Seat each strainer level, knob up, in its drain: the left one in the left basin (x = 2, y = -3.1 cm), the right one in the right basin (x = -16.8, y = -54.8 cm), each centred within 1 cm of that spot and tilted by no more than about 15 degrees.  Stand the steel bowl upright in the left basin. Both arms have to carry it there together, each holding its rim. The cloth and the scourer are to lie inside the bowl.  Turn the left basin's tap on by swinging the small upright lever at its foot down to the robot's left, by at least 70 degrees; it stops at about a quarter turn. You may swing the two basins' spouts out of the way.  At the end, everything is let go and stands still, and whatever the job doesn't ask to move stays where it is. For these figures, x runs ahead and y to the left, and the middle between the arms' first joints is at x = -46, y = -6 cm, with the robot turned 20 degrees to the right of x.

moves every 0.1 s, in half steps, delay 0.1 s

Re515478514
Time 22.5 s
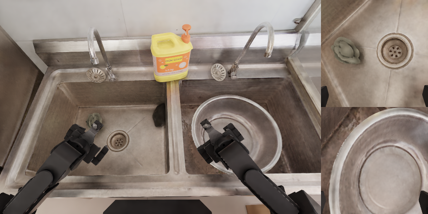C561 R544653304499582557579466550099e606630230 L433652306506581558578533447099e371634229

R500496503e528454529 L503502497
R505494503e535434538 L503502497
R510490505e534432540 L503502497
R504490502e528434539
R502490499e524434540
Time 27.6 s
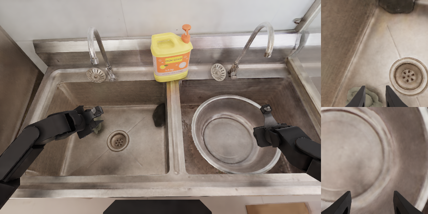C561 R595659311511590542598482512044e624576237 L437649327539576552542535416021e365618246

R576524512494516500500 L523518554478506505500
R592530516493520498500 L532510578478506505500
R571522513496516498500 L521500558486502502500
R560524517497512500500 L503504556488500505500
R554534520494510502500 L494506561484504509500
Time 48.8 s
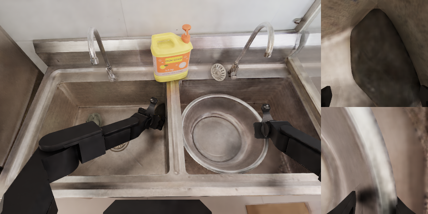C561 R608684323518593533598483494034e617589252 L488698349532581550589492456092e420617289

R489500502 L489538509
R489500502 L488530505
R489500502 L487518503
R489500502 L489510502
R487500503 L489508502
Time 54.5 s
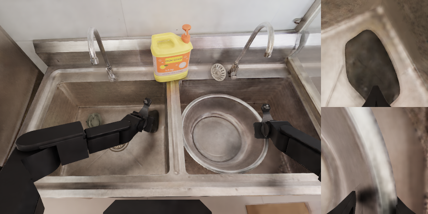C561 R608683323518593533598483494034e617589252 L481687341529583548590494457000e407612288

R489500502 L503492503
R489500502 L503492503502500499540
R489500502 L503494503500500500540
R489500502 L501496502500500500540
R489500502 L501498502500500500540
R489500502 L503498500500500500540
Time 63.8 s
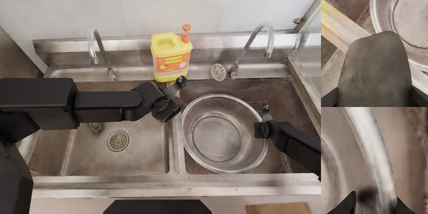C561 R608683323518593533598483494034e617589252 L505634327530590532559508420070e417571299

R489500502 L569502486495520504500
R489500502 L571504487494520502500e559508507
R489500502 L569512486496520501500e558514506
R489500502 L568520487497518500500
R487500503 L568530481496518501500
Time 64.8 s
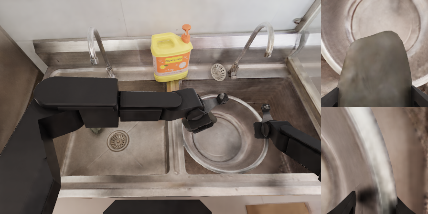C561 R608683323518593533598483494034e617589252 L533642317535592516528506404070e441574302

R489500502 L522546495500502500500
R487500503 L519560497502504499500
R489500502 L520580493500504500500
R487500503 L518560487e520552493
R487500503 L517554489499502498500e515552493
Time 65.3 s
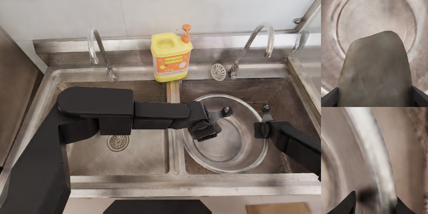C561 R608683323518593533598483494034e617589252 L539655314536592514521506402070e448582301

R487500503 L516560497500502494500
R487500503 L513572497
R489500502 L508558491
R489500502 L509546492500502500500
R489500502 L510540499
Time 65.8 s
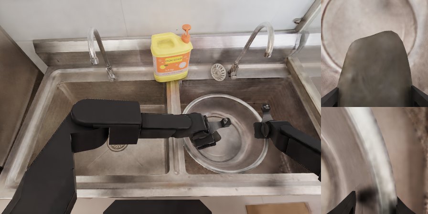C561 R608683323518593533598483494034e617589252 L541667311538591513519506402070e451592299

R489500502 L509542498502500499500e508540488
R487500503 L508538494e505542488
R489500502 L508532491
R487500503 L507520502
R489500502 L508516503
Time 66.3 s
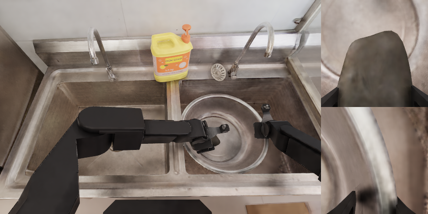C561 R608683323518593533598483494034e617589252 L542674310539591514517508402070e453598297

R487500503 L507520496
R487500503 L508524494499502498500
R487500503 L506524495
R487500503 L503518500e501524492
R489500502 L503512500e499522493
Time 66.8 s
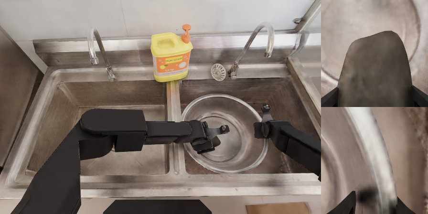C561 R608683323518593533598483494034e617589252 L543677310540591514516508402070e454600296

R489500502 L506506498
R489500502 L503504503
R489500502 L501504504
R487500503 L501504504
R489500502 L503504500
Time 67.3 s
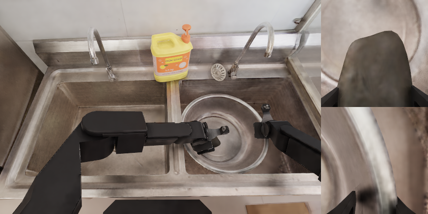C561 R608683323518593533598483494034e617589252 L543678310540591514516508402070e454602296

R487500503 L502504499
R489500502
R487500503
R487500503
R489500502
R487500503
R487500503
R487500503
R489500502 L481506508499494511500
R489500502 L462514517497486521500
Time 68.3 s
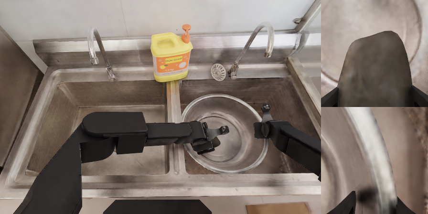C561 R608683323518593533598483494034e617589252 L543679310538591513517507402070e454602296

R487500503 L473510515498490513500
R487500503 L491502508
R487500503 L495500504500500503516
R487500503 L495500504500498503516
R487500503 L497500503498498501510
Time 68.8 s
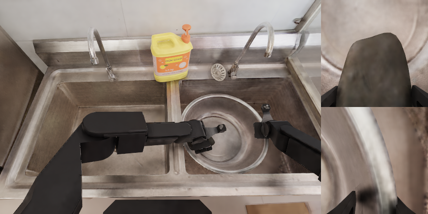C561 R608683323518593533598483494034e617589252 L539680312531594514521508403079e454602296

R487500503
R487500503
R487500503
R489500502 L484452500501498502500
R487500503 L471406496501496504500
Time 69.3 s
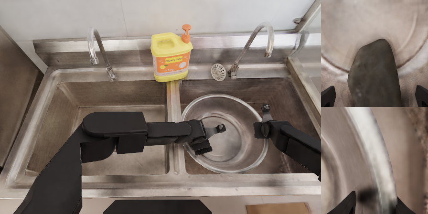C561 R608683323518593533598483494034e617589252 L538680312529595514522507403084e453601296

R487500503 L467370499501490504500
R487500503 L467370510500480506500e456444519
R487500503 L470380508498478510500e470446515
R487500503 L467386510496474511500
R487500503 L449400520500470513511
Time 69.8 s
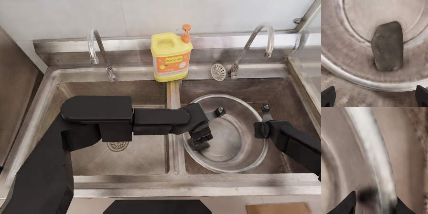C561 R608683323518593533598483494034e617589252 L529653315515597516539509409084e446587300

R487500503 L433416526500468513511
R487500503 L421458515496474511507e460432505
R487500503 L425482511498480507500e460438503
R487500503 L418490515505482512500
R487500503 L446500501500488506500
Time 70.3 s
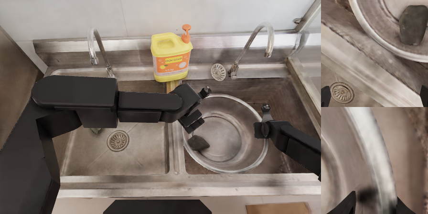C561 R608683323518593533598483494034e617589252 L513639320501598518561514422094e439572302

R487500503 L448510497500492506500
R487500503 L438516495498488507500e469472498
R487500503 L422520498498484507500e462466496
R487500503 L435504511504490507500
R487500503 L443504507501490504500
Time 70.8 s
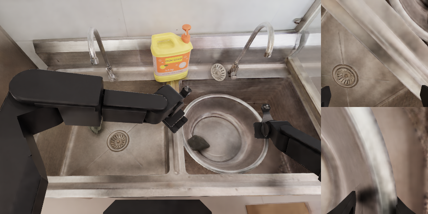C561 R608683323518593533598483494034e617589252 L498642322493598517570517430094e432567301

R487500503 L435516498497486505500
R487498503 L422518498497484505500e458486494
R487500503 L439516499498488504500e469482495
R487500503 L442506503501490507500
R487500503 L438508501500486506500
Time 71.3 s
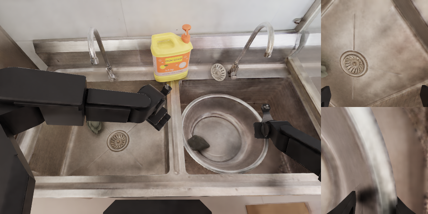C561 R608683323518593533598483494034e617589252 L483645323487598515577520440094e423565300

R487500503 L422516501498484507500
R487500503 L436514499498488504500
R487500503 L443514498498488504500
R487500503 L439516497498486504500e467496492
R487500503 L425520498497484505500e460498490
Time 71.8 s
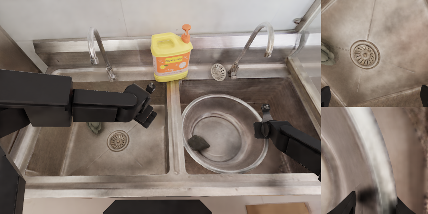C561 R608683323518593533598483494034e617589252 L469648325481597513583523450094e416564299

R487500503 L438512501498488507500
R487500503 L444512506501484504500
R487500503 L440518509504480505500
R487500503 L425524511502478506500
R487500503 L439522505501482504500
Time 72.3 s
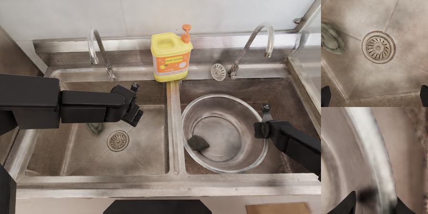C561 R608683323518593533598483494034e617589252 L455650327475596511588527462094e410565297

R487500503 L444530508504480505500
R487500503 L445536513507476505500
R487500503 L441540511504474505500
R487500503 L435544516507470505500
R487500503 L436544523512468505500
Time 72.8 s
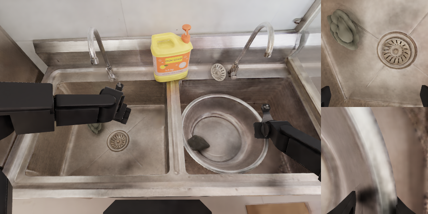C561 R608683323518593533598483494034e617589252 L441657330469595510593532482094e404570296

R487500503 L454536513505476503500
R487500503 L456538516507474502500e482550492
R487500503 L451540529515466503500e485558492
R487500503 L461538513508476501500
R487500503 L459540511507476502500
